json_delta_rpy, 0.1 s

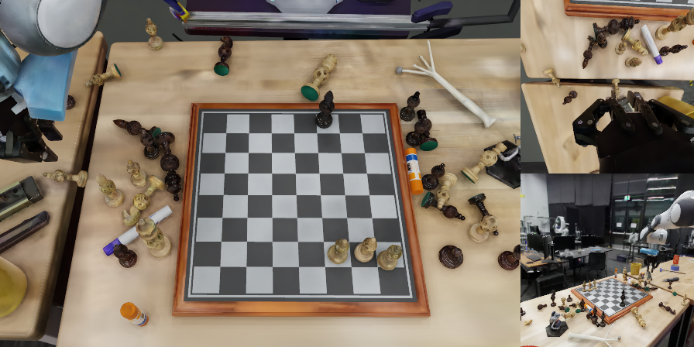R 518 -421 107, 1 6 -100, 100 1 1, 31. Camera 862 -104 693, -45 0 -89, 0 100 -1

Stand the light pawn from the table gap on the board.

{"arm": {"position": {"x": -1.0, "y": -3.1, "z": -4.5}, "grip": 0.37}}
